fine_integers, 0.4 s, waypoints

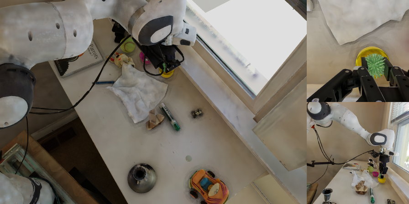R 658 -81 53, -3 -1 -100, 28 96 -1, 29. Camera 234 -392 812, 33 30 -90, 65 -76 -1
65782,-8134,5331,-4455,-30838,177,2868

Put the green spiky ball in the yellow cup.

66234,-8444,6329,-4512,-31123,21,4803
